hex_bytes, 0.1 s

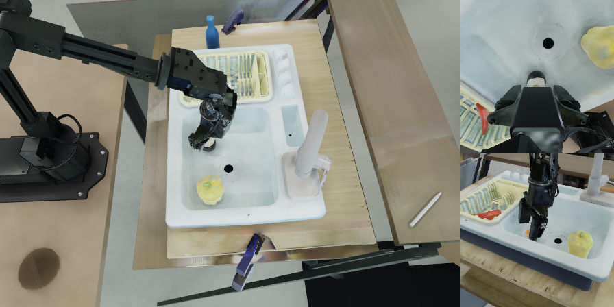R -63 513 313, -19 98 11, -55 -1 -84, 51. Camera 563, -3 88 47, 100 3 0

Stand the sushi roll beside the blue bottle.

8187FD84780680D800155
